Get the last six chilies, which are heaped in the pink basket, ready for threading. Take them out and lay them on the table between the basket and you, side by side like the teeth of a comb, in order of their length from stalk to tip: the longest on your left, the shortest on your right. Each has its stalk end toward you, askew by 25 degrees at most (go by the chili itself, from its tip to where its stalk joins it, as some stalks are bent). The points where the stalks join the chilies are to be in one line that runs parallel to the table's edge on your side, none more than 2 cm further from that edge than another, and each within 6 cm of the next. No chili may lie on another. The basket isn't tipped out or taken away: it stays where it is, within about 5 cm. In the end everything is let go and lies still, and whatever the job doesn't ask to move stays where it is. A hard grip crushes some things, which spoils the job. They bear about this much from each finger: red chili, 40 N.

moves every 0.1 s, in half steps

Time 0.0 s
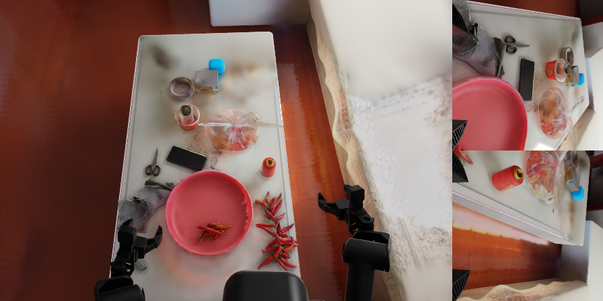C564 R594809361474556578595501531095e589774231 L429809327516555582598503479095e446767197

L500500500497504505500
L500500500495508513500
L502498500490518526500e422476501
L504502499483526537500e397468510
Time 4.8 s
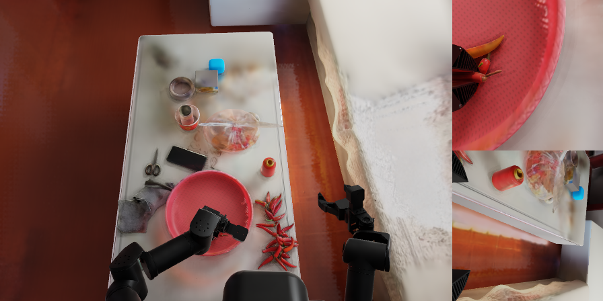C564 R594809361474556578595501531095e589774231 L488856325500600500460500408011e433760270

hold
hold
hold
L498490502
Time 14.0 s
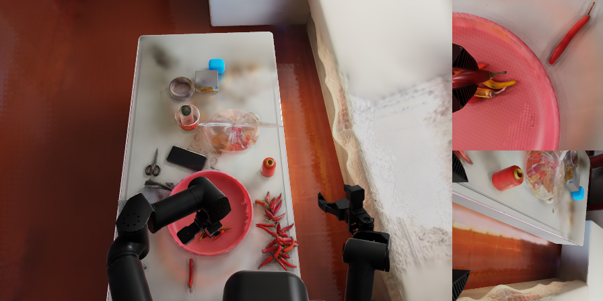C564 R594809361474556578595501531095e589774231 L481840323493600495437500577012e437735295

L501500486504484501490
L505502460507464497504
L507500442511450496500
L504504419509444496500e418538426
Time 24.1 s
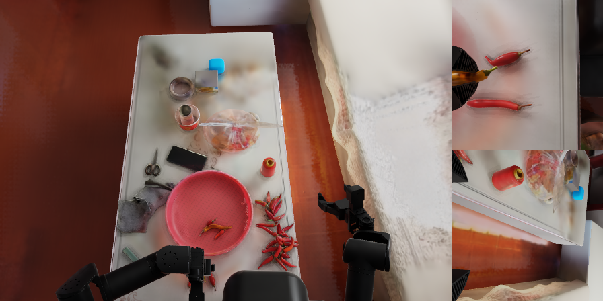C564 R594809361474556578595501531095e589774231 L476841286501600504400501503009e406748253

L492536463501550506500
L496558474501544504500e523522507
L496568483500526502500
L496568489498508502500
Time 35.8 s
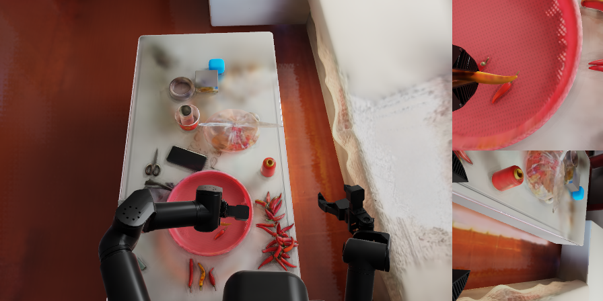C564 R594809361474556578595501531095e589774231 L486840332499600500494500400010e434726297

L466502451500466498491
L450500431500450498491
L440502413498444498491
L441500407499444496491
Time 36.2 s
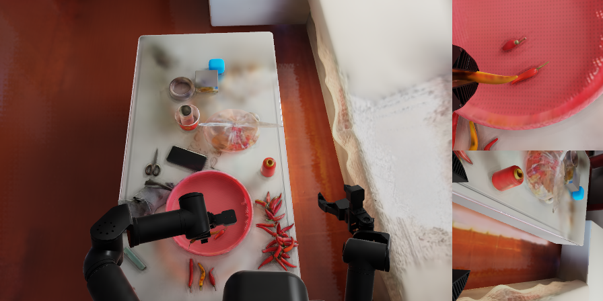C564 R594809361474556578595501531095e589774231 L474840318499600502530502405010e421733286

L436500402499442496491
L433500405498442498491
L433502407498442498491e427502404
L430504408498440498491e425474407
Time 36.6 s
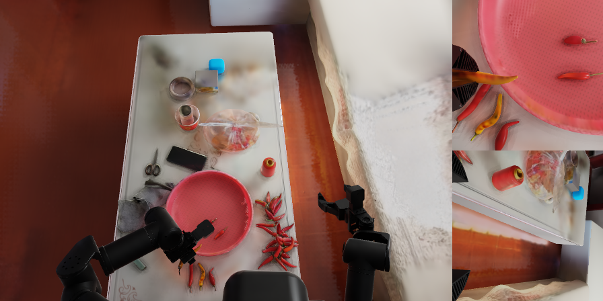C564 R594809361474556578595501531095e589774231 L460840299500600502568501426010e406739265

L434502421500442500491
L448502431500442500491
L473508457500442498491
L486516478500442498491
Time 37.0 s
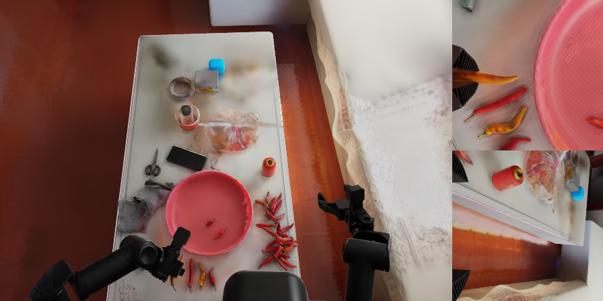C564 R594809361474556578595501531095e589774231 L451841288500600502593501462010e396735251

L496538491500450498491
L495560495500458500491
L497568493498474500491
L500568492498490500491
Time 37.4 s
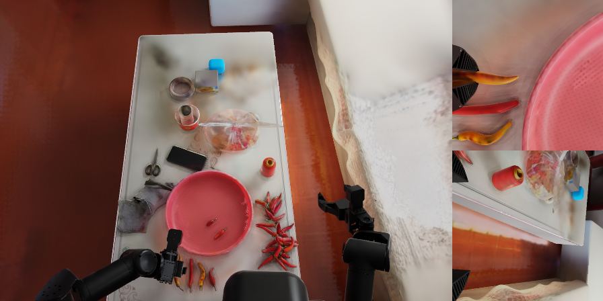C564 R594809361474556578595501531095e589774231 L451852287500600503599500487010e398739248

L497554497
L499542496
L498526500
L498514498
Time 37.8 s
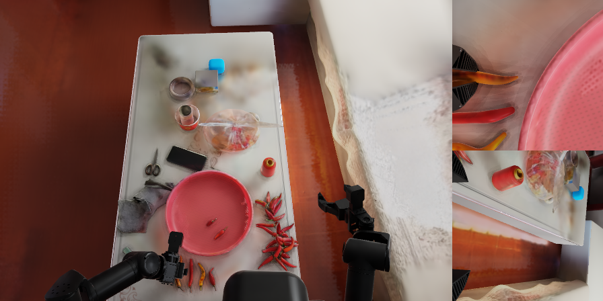C564 R594809361474556578595501531095e589774231 L451859287500600502599500487010e401743249

L498506500500500500514
L500504498500500500513
L500502500500500500510
hold
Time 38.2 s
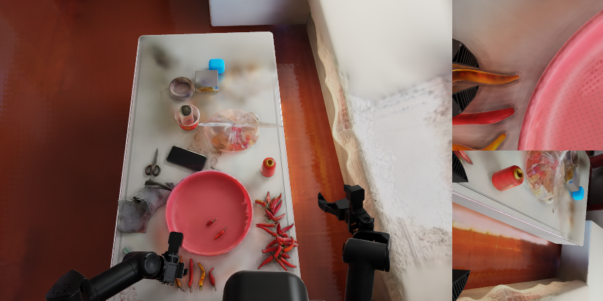C564 R594809361474556578595501531095e589774231 L451860287500600502599500487021e401743249

hold
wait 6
L500480500
L500460500
L505430507500502500500
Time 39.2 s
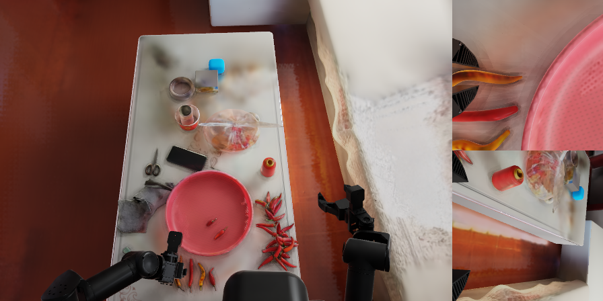C564 R594809361474556578595501531095e589774231 L451854286500600501599501487022e399741249

L509410514500504500500
L526426547502516498511
L539450572502526498511
L556474597502534500508
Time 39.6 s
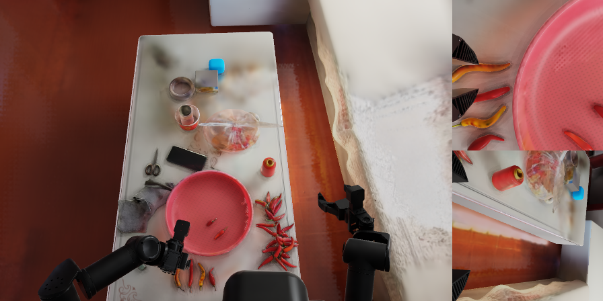C564 R594809361474556578595501531095e589774231 L457842296500600501596500473031e401739256

L559490610502540500500
L562496615500542500500
L556496613500542502500
L558496614502542502500
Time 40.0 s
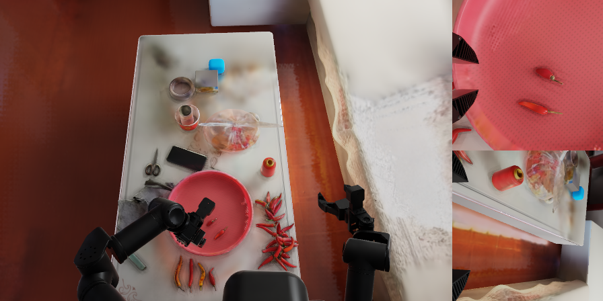C564 R594809361474556578595501531095e589774231 L470842318501600500583500444032e418743277

L559498610502540502500
L549518591500532502500e590464584
L537540574500526502500e586470565
L507558543501514504500
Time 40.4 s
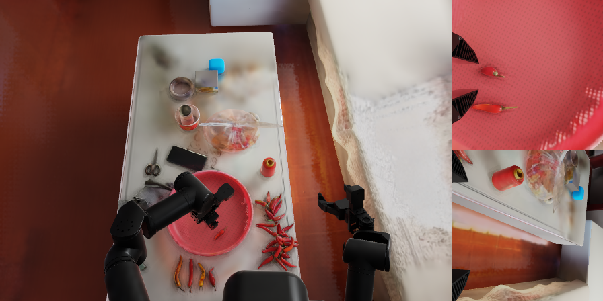C564 R594809361474556578595501531095e589774231 L481847335501600500568499427032e436739292

L498564516
L492558500
L497548497
L498530498
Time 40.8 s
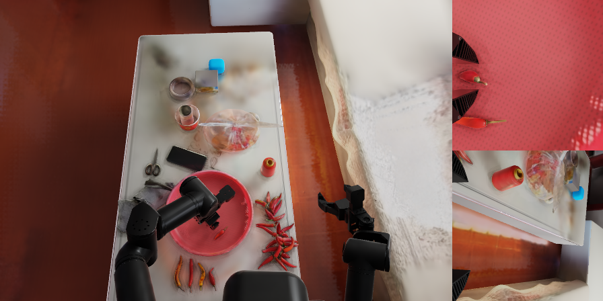C564 R594809361474556578595501531095e589774231 L481858336500600500568500427032e443742292

L497516495
L498506500
hold
hold
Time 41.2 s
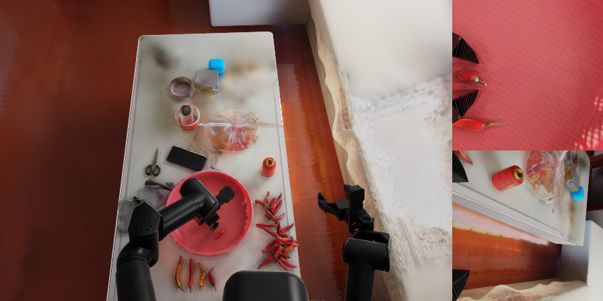C564 R594809361474556578595501531095e589774231 L480859336500600500568500427032e444743292

hold
hold
L500500500500502500474
L500500500500502500474
L502500500500500500482
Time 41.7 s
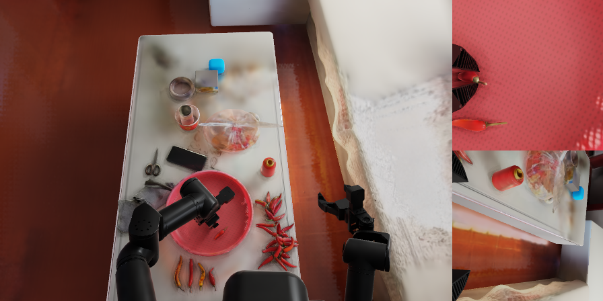C564 R594809361474556578595501531095e589774231 L480859336500600500567500426011e444743292

L502500500500500500495
hold
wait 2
L500488500
L500476500
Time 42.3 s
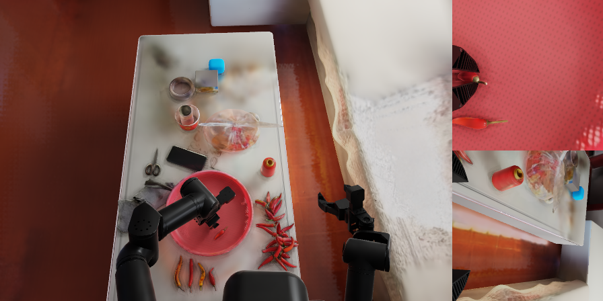C564 R594809361474556578595501531095e589774231 L480858335500600499568500426010e443742292

L501446504
L502420502
L503416507
L505422505
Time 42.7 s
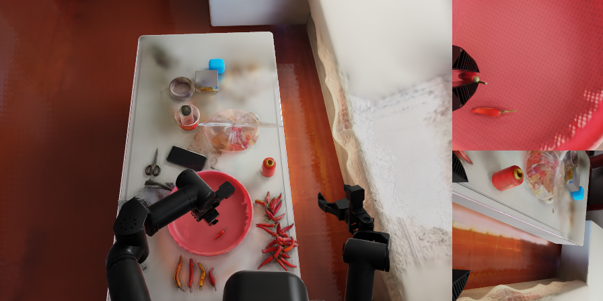C564 R594809361474556578595501531095e589774231 L480843335500600499568500426010e437737293

L503456503
L503486505
hold
hold
L501500494500510500500
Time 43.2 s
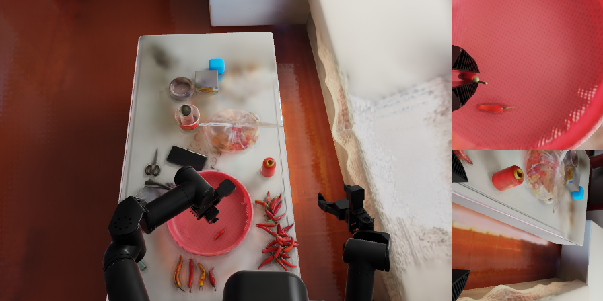C564 R594809361474556578595501531095e589774231 L481840336500600500567500425010e435735294

L502500490500520500500
L511500480502540500500
L517500469502554500500
L526500448500562500500
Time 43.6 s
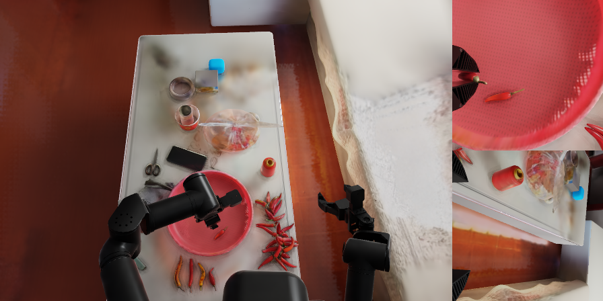C564 R594809361474556578595501531095e589774231 L484840331501600500541500409010e434731295

L526498438500564502500
L530500431500564502500
L534500430500564500500
L533500427500564500500
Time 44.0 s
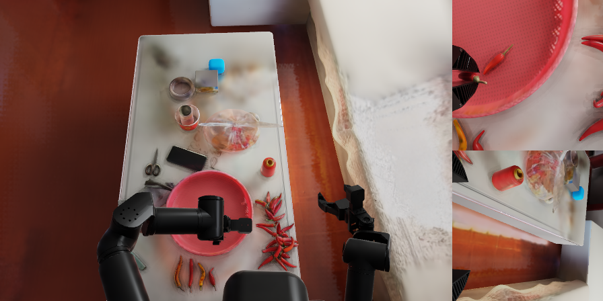C564 R594809361474556578595501531095e589774231 L491840317501600501495501400010e435725298

L531498427500564502500
L531498427500562502500
L532500429500562500500
L530500429500564502500
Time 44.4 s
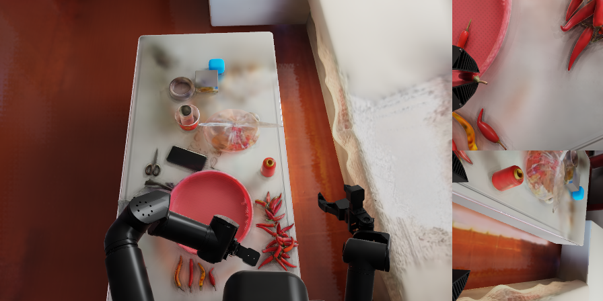C564 R594809361474556578595501531095e589774231 L498840303501600501451501413010e442719302

L530500429500564502500
L530500429500564502500
L526500430500562502500
L527504436500562502500e544500506
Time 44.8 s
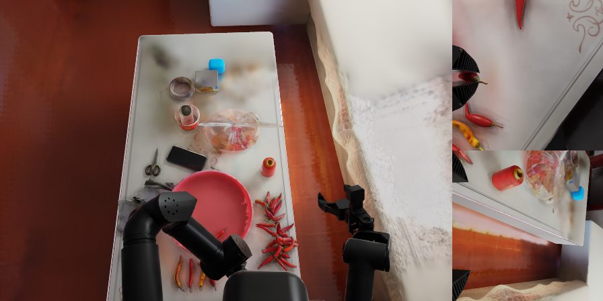C564 R594809361474556578595501531095e589774231 L505840289500600501416501445010e455715305

L523506444500562502500e536506502
L517534451498556502500
L512556464498552500500
L499570487500530502500e507558485
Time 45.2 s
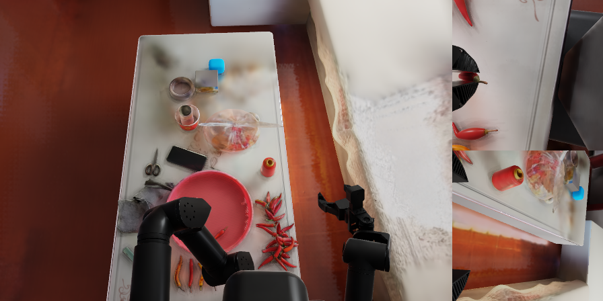C564 R594809361474556578595501531095e589774231 L510847280501600500402501482010e462719305

L494572492500512502500e492568480
L497560495
L497548495
L500530500e481540483
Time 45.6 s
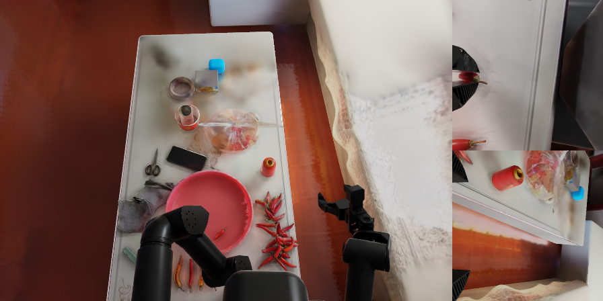C564 R594809361474556578595501531095e589774231 L509858280500600500401500485010e461729302

L500518500e471534485
L500508498500498500512
L504502499500500500512
L502500500500500500509
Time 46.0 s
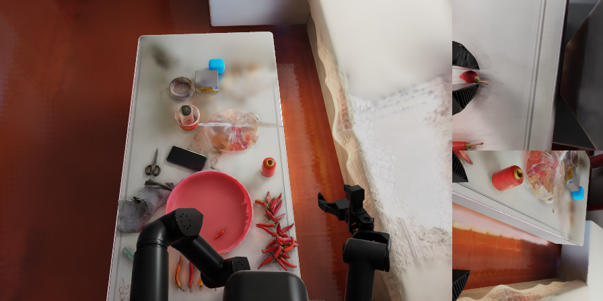C564 R594809361474556578595501531095e589774231 L509860279500600500401500485018e458733300

hold
hold
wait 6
L502480500
L502462500
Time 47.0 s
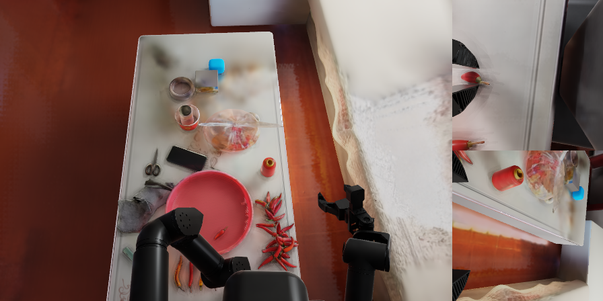C564 R594809361474556578595501531095e589774231 L509858279500600500401500485020e457731301

L499432506500496500500e453472508
L493412511500492500500e435466506
L489426539497472495510
L481446565494456492510
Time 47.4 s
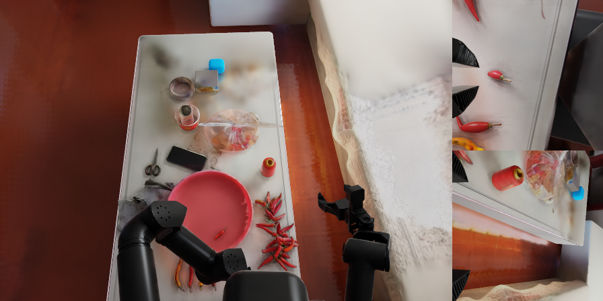C564 R594809361474556578595501531095e589774231 L507843284501600498404500471025e445725301

L466474597488446489507
L463490609485444484500
L456498623481440485500
L457500617474442486500
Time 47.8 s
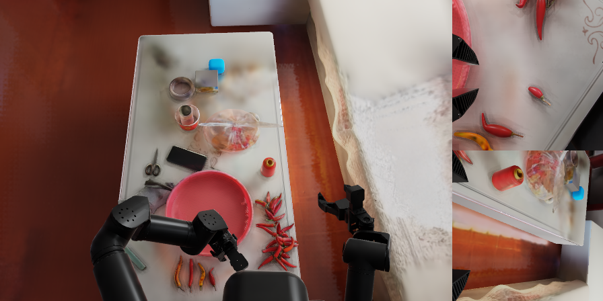C564 R594809361474556578595501531095e589774231 L499841305514598485424501435029e429724296

L458500615476442490500
L457500607477442495500
L471502573480442499500
L481502547482442506500
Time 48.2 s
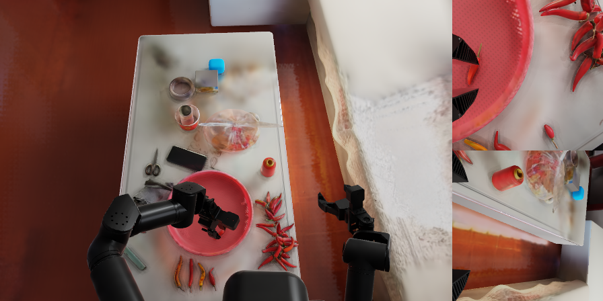C564 R594809361474556578595501531095e589774231 L492841323524594478458489410029e427727294

L495502515487446511500
L501500506494446519500
L505498495499448522500
L507496497504448526500
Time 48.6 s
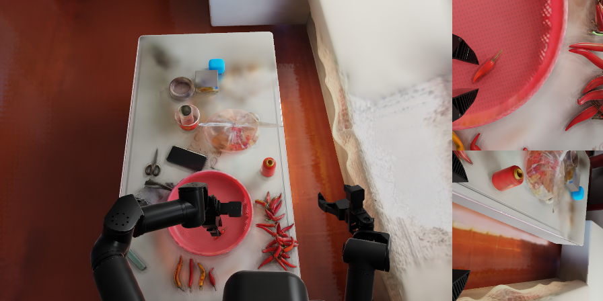C564 R594809361474556578595501531095e589774231 L490841325518597484501484401029e429729294

L507496495508446526500
L509496496511446525500
L510500494510446521500
L509502496511444517500
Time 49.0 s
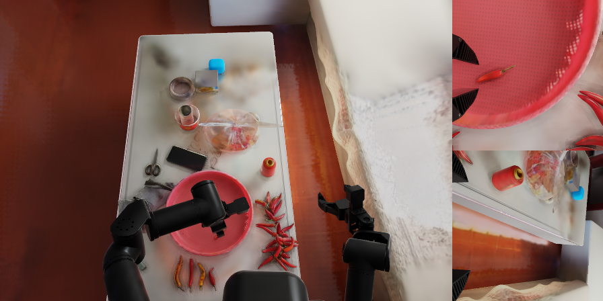C564 R594809361474556578595501531095e589774231 L490841326502600498542498409029e436739292

L506526493506450508500
L508550490500456500500e525548473
L498566489498472502500e520518492
L496566501500490502500
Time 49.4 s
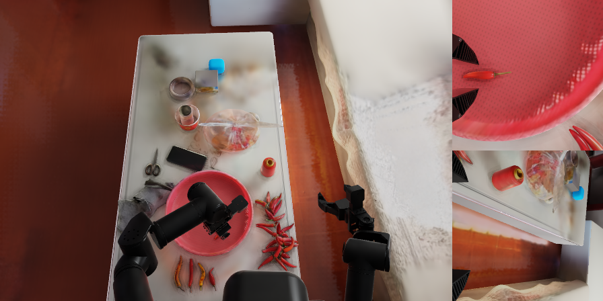C564 R594809361474556578595501531095e589774231 L491851325501600500564500423029e441748287

L494556499
L497544497
L497528497
L497516497
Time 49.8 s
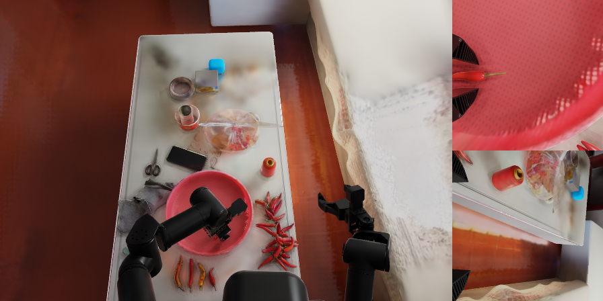C564 R594809361474556578595501531095e589774231 L491859325500600500564500423029e444750287

L498506500
hold
hold
hold
L500502500500500500477
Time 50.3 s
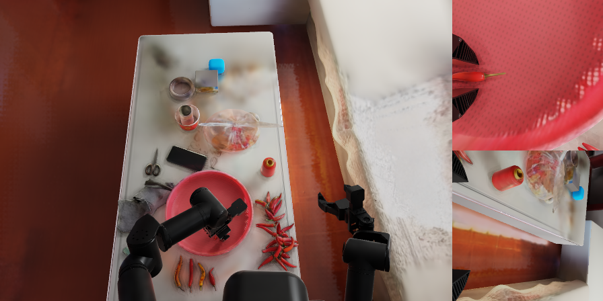C564 R594809361474556578595501531095e589774231 L491859325500600500564500423026e444750287

L500502500500500500477
L500500500500500500484
hold
hold
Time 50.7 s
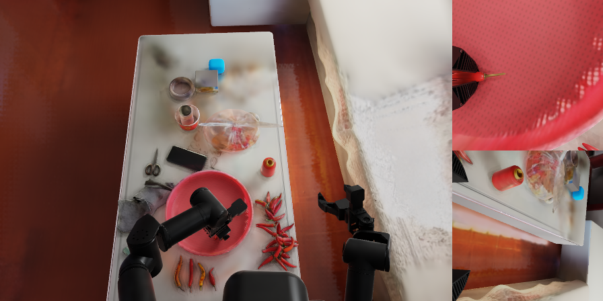C564 R594809361474556578595501531095e589774231 L491859325500600500564500423008e444750287

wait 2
L500488500
L500476500
L500446502
L501420504
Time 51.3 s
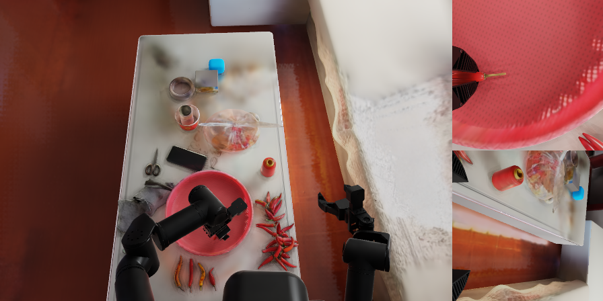C564 R594809361474556578595501531095e589774231 L490852324499600499564500423008e441748287

L504416509
L505422507e475462521
L503456505e483468519
L493486513
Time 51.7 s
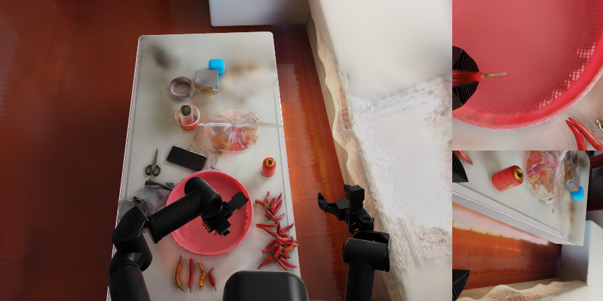C564 R594809361474556578595501531095e589774231 L491840325500600500564500424008e437743289

hold
hold
hold
L500500498500510500500
L501500496500518500500
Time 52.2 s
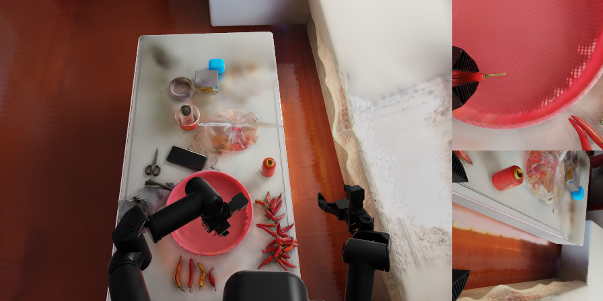C564 R594809361474556578595501531095e589774231 L491840324500600500561499421008e437742290

L503498488502538500500
L502498482502554500500e491442531
L505498468500560502500e494434536
L495498466501562504500
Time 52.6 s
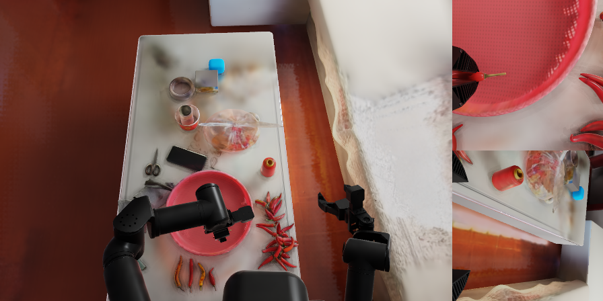C564 R594809361474556578595501531095e589774231 L492840320500600500527500404008e436733295

L502498455502562502500
L505498450500562500500
L506500446500562500500
L504500446500562502500
